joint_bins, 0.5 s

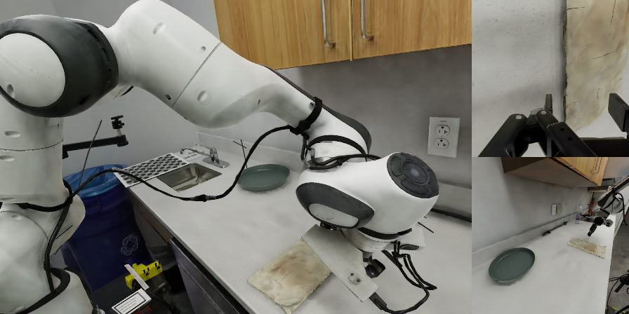R joints -42 26 8 -113 37 125 -58, 535 -234 72, 21 52 -83, -2 85 52, 60. Camera 112 -552 525, 50 80 -32, 80 -57 -17

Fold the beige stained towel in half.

136 104 125 120 109 136 143 255
